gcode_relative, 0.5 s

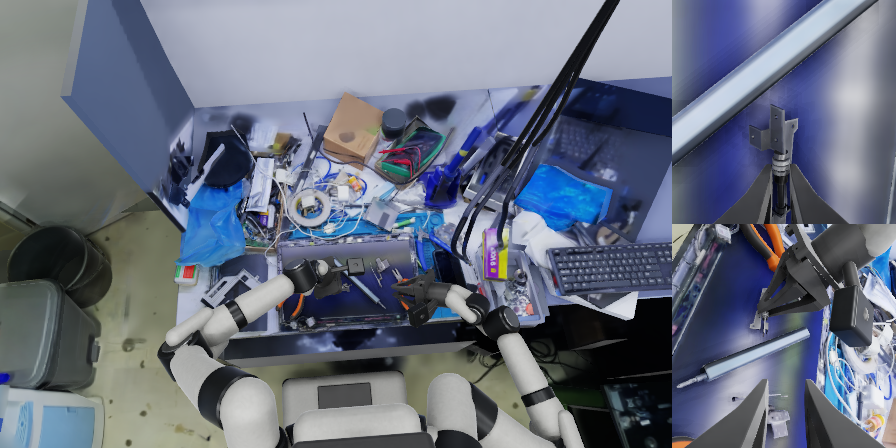R 322 -131 153, 27 83 -48, 72 16 68, 19. L 370 12 31, -11 -36 -93, -99 -8 14, 9. Camera 53 25 1246, 38 -2 -92, -6 -100 -1

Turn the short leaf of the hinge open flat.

T1 G91 G1 X17.1 Y43.7 Z-19.3 A0.8 B10.8 C-8.1 S19.4
T2 G91 G1 X5.2 Y5.1 Z23.1 A-11.3 B0.0 C-13.1 S0.0
